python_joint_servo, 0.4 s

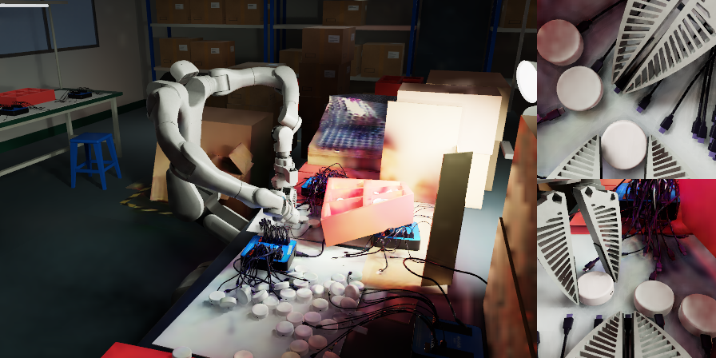R joints -27 -50 -94 -84 43 6 44, 447 28 16, -4 82 -57, 100 5 0, 8. L joints -14 40 124 -115 -124 45 34, 400 85 22, 10 -10 -99, -74 -67 0, 48. Camera 952 -1672 845, -32 88 -34, 94 34 0
right.servo_j([-0.465, -0.877, -1.643, -1.472, 0.749, 0.111, 0.764])
right.gripper.move(0.008)
left.servo_j([-0.252, 0.695, 2.157, -2.001, -2.159, 0.793, 0.600])
left.gripper.move(0.048)

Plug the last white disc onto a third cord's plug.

right.servo_j([-0.444, -0.901, -1.639, -1.514, 0.756, 0.085, 0.764])
right.gripper.move(0.000)
left.servo_j([-0.279, 0.659, 2.145, -2.008, -1.844, 0.923, 0.342])
left.gripper.move(0.004)
